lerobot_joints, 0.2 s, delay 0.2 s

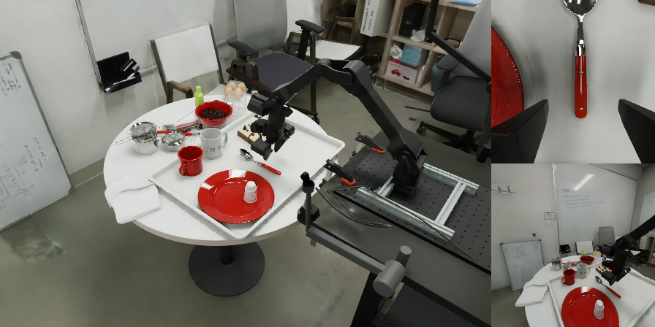R joints 6 139 92 -38 1 5, 450 44 82, 9 0 -100, 1 -100 0, 60. Camera -165 932 915, 49 -60 -63, -77 -64 1
{"j1.pos": 5.8, "j2.pos": 139.1, "j3.pos": 92.4, "j4.pos": -38.1, "j5.pos": 0.6, "j6.pos": 5.2, "grip.pos": 69}

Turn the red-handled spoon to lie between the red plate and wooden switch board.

{"done": true}
